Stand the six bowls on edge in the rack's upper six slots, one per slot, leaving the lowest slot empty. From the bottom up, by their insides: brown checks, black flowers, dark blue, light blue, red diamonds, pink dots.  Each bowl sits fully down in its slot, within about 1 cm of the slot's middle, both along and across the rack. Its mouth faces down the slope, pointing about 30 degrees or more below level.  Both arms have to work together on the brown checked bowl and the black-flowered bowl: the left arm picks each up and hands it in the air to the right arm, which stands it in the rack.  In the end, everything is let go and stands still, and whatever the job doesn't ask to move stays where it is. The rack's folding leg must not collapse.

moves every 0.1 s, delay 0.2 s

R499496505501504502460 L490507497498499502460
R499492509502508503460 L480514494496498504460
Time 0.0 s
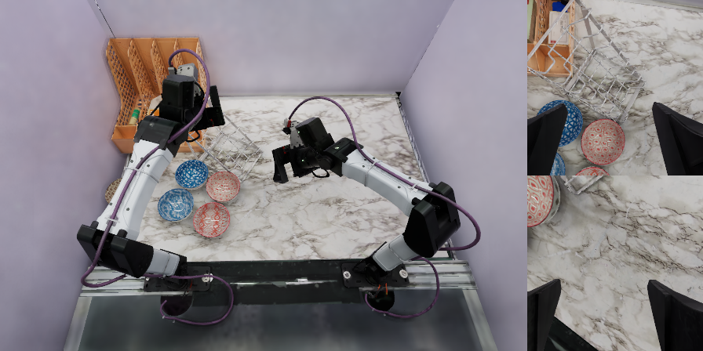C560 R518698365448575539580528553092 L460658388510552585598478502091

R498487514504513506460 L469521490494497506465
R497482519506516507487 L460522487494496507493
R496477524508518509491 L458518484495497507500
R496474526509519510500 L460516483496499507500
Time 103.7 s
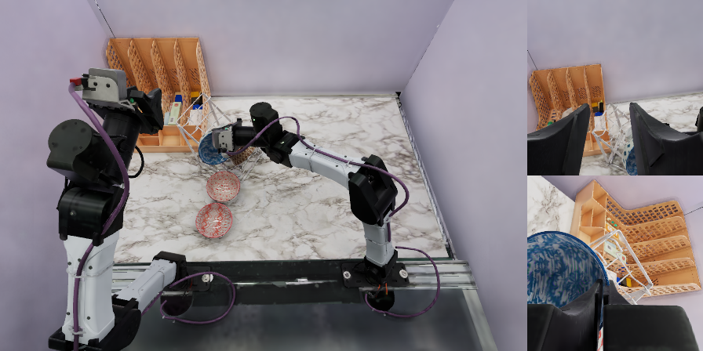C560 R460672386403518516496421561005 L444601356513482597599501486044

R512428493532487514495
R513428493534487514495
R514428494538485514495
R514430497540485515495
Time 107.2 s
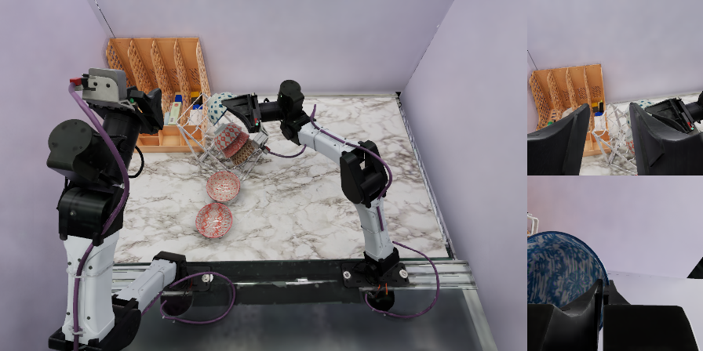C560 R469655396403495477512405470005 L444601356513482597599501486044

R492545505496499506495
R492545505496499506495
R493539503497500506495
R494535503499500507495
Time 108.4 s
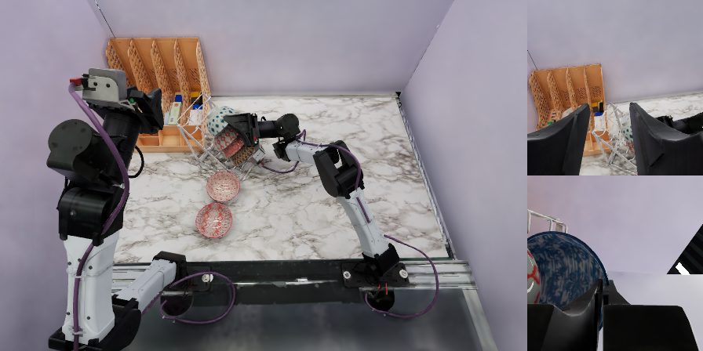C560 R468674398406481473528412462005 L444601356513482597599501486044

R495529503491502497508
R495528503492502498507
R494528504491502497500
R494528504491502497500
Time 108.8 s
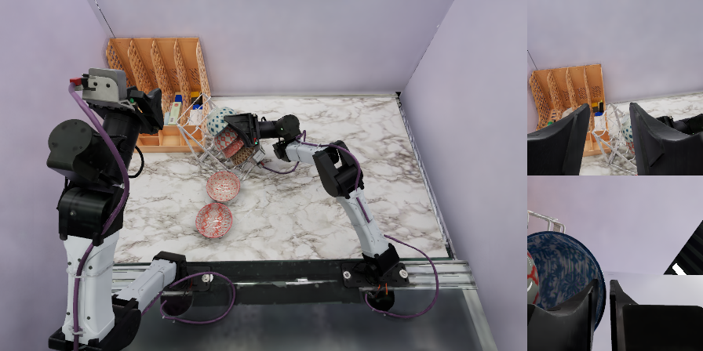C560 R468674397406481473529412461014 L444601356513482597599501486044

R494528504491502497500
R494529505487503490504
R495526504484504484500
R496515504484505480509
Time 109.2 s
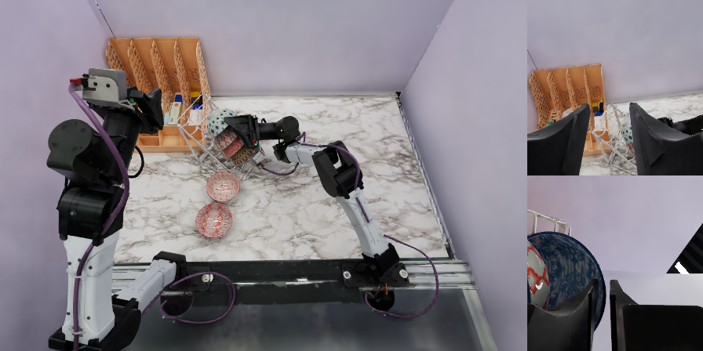C560 R468676397405481474529412463015 L444601356513482597599501486044

R496509504482505476508
R502510499485504480506
R509512494489503486500
R520513487492502490500
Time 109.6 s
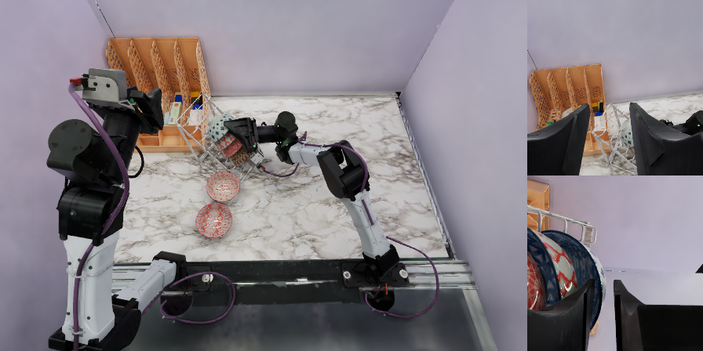C560 R467682398403491479515405471021 L444601356513482597599501486044

R526511482493500491500
R521507485493499493500
R521502485491499490500
R521499487489499489500
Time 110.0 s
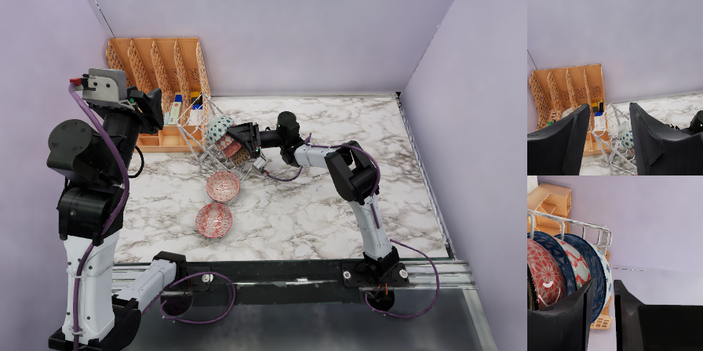C560 R471686394401500484503403478022 L444601356513482597599501486044

R522499487488499488500
R522486487487500486500
R521476486486500485500
R517479487488500487500
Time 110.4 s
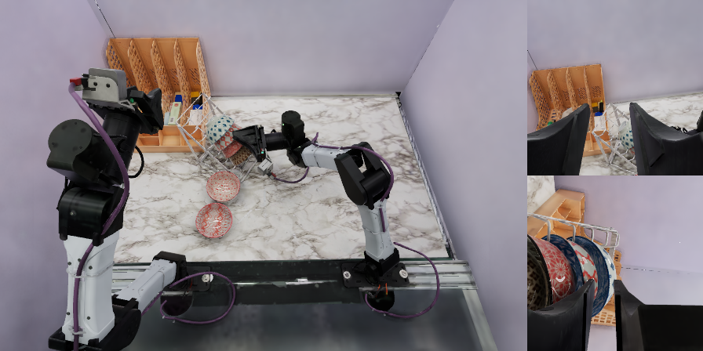C560 R475687391401508485495402483022 L444601356513482597599501486044

R512481490491499492500
R508489493494498496500
R506497495494498497500
R506495495495497498500
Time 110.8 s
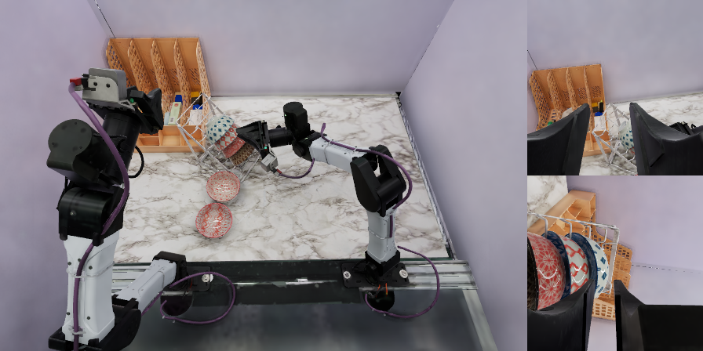C560 R478682390402517487485402491022 L444601356513482597599501486044

R506492496497497499500
R505489496498497500500
R503487495499497501500
R501488494500497502500
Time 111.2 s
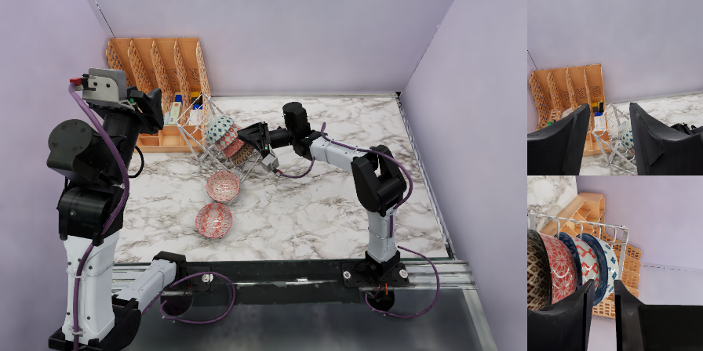C560 R479684390403520486481402495022 L444601356513482597599501486044

R499490494501498502500
R499494497
R499498499
hold
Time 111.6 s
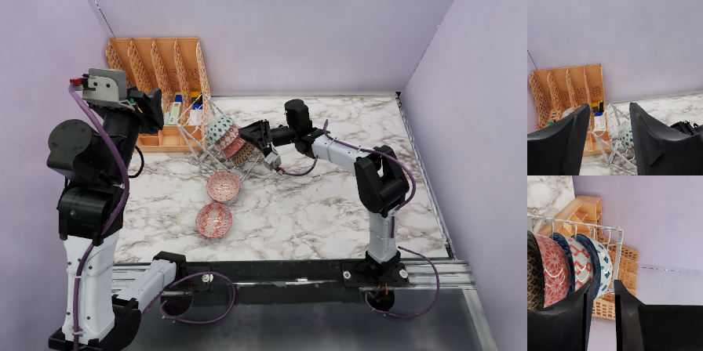C560 R480681389403519484482402495022 L444601356513482597599501486044

hold
hold
R496500494496502499524
R493500487492505497524
R489502476486509495518
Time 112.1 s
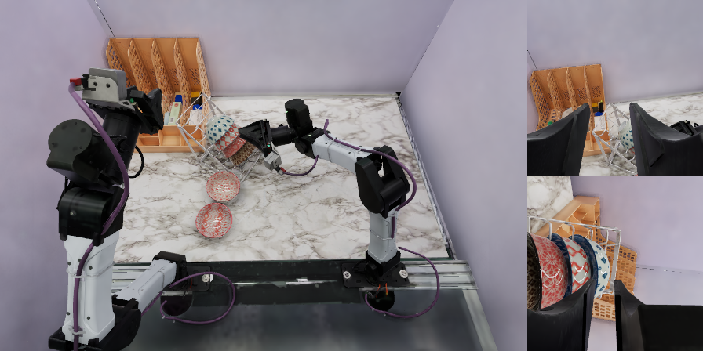C560 R480680389403518484483402494025 L444601356513482597599501486044

R485505467482513493500
R481511463478516491500
R481516467476518490500
R484522472475521490500
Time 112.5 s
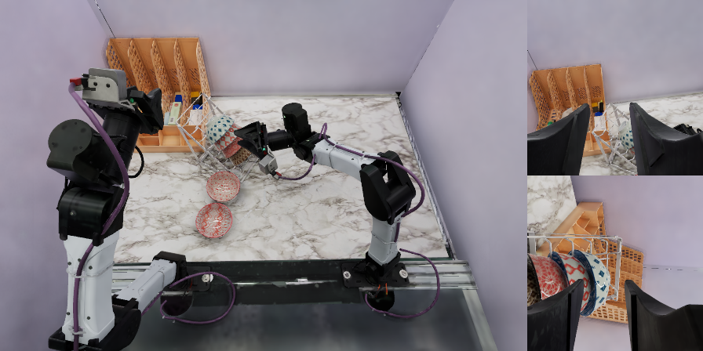C560 R477678381403520487479402506044 L444601356513482597599501486044

R487529475474522489500
R488532475473523489500
R488532474474523489500
R490533472473523489500
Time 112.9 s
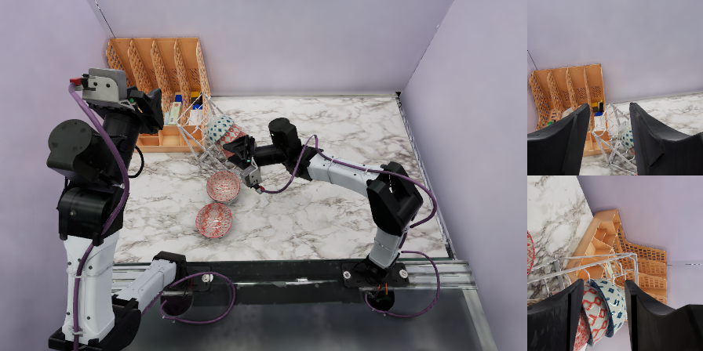C560 R470679368403525494475407528044 L444601356513482597599501486044

R492535471474524489500
R493536471474524489500
R494537471474525489500
R495537470474525490500
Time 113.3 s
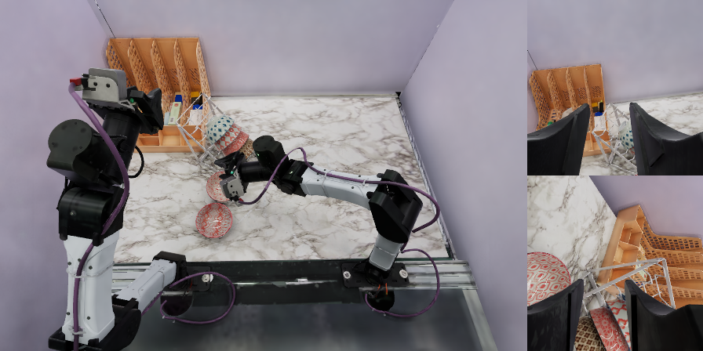C560 R464684356405531503475418552044 L444601356513482597599501486044

R495536471475525490500
R494535470476525490500
R493535471476525491500
R491536472477526491500
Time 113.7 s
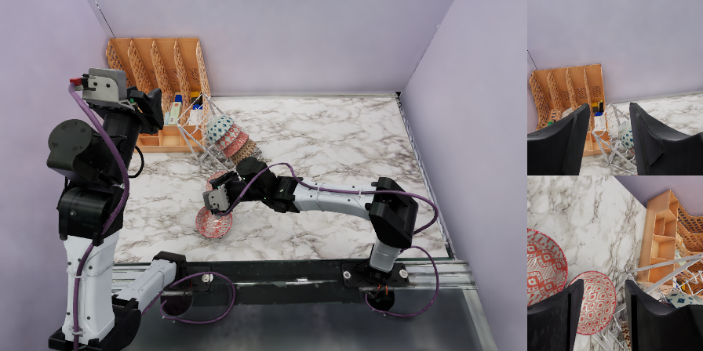C560 R460690343409540510479435573044 L444601356513482597599501486044

R490541472477526491500
R495539484483521491500
R498540486485520491500
R499537489487519492500
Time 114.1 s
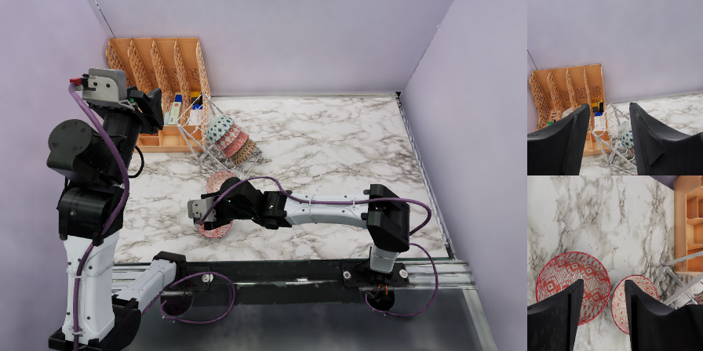C560 R456695331413547516490453588044 L444601356513482597599501486044

R496534488487518493500
R496530490491513493500
R498530493493511493500
R500529497495511494500
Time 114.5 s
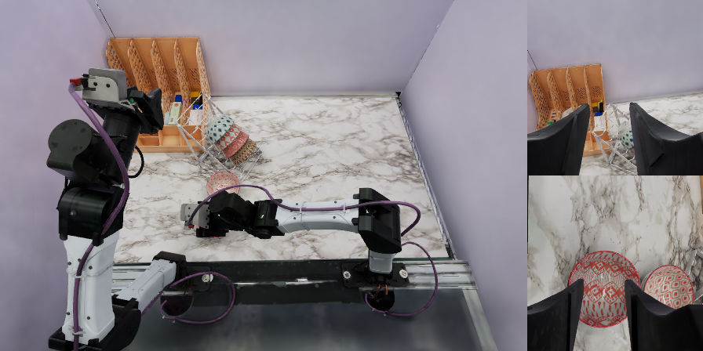C560 R455701326418554520501466594044 L444601356513482597599501486044

R499528497495511494500
R498528496496509494500
R498526496497508494500
R499525498498508495500
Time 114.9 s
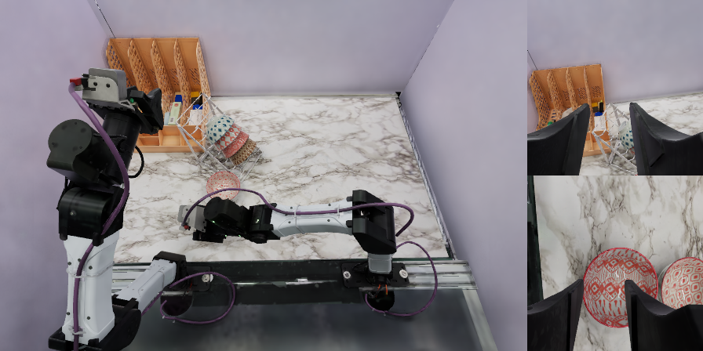C560 R455705323421557522507473596044 L444601356513482597599501486044

R499525498498508495500
R499525498498507495500
R499523499499506495500
R500520501500505495500
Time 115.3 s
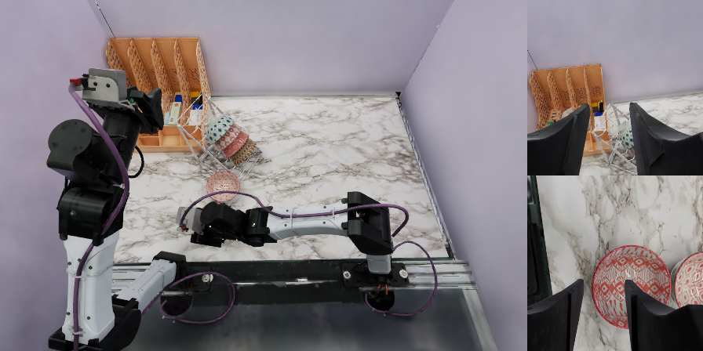C560 R454707321423559523511477597044 L444601356513482597599501486044

R500517502501504495500
R500516503502504495500
R500516503502503495500
R501518503503503495500
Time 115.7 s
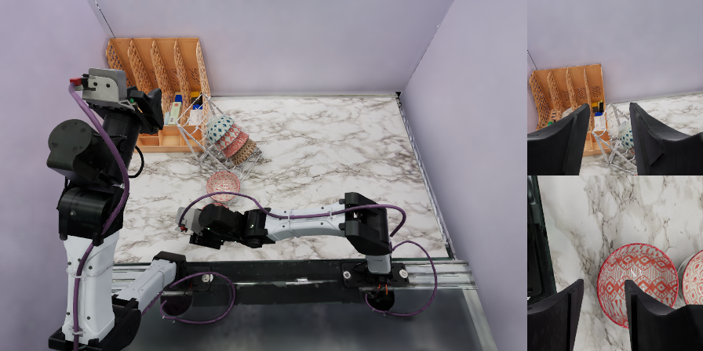C560 R454709320424560523514480597044 L444601356513482597599501486044

R502517502502502495500
R502511502502501497500
R501503501
R500498501
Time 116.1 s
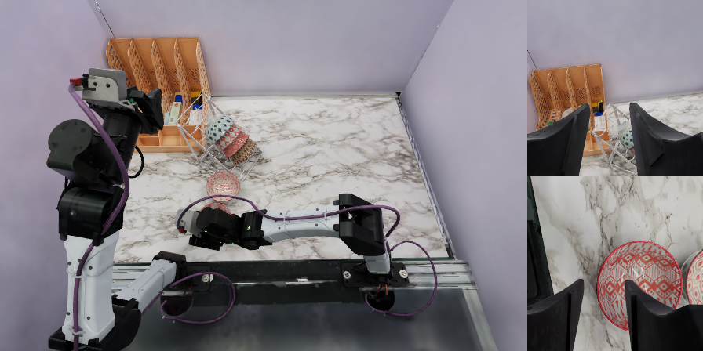C560 R454712321426562525515478596044 L444601356513482597599501486044

R499498501
hold
hold
hold
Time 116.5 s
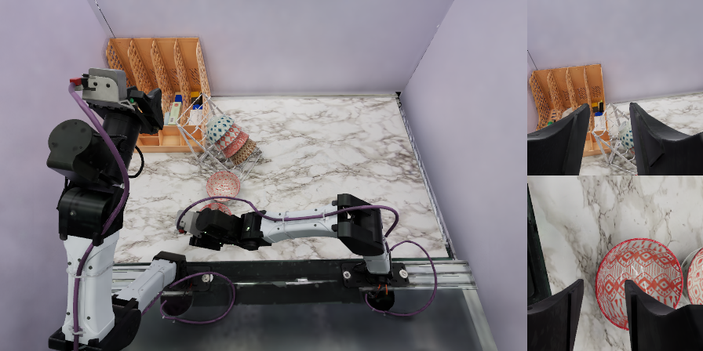C560 R454713321427563527515477596044 L444601356513482597599501486044

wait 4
R500510500
R500519500500500500500
R502524499
R503529499
R503529499
R502527499
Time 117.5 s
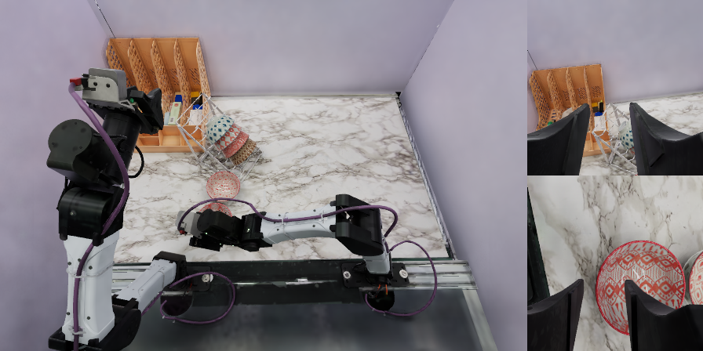C560 R454714321426561527516477596044 L444601356513482597599501486044

R502524500
R501521500
R502520500
R503519500
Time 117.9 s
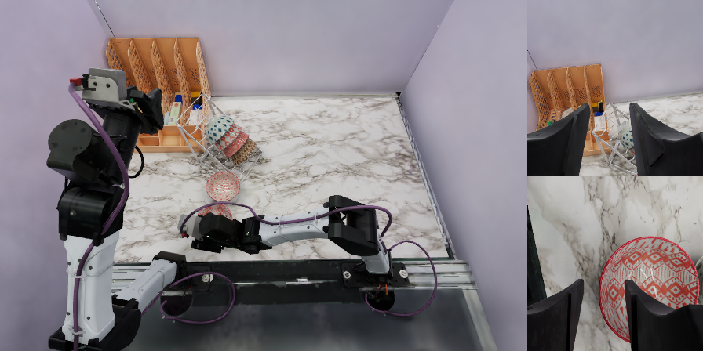C560 R454720321426562527516477596044 L444601356513482597599501486044

R504515499
R504510499
R504508499
R504508499
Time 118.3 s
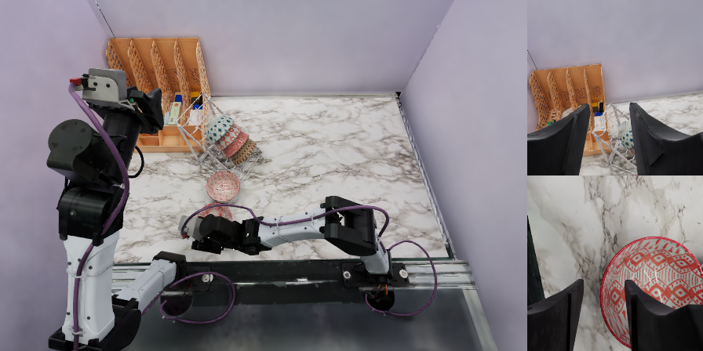C560 R454722321426561527516477596044 L444601356513482597599501486044

R504508499
R504508499
R504508500
R504508499
R504508499
R504508499
R503507500
R502504500
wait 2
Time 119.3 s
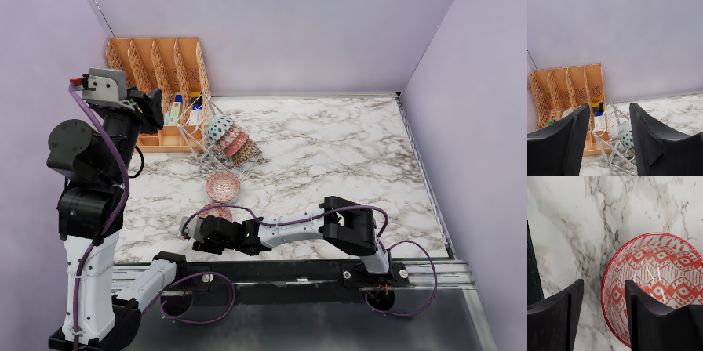C560 R454724321427562527515477596044 L444601356513482597599501486044

hold
R501500500500500499460
R501500500500500499460
R501489500500500500466
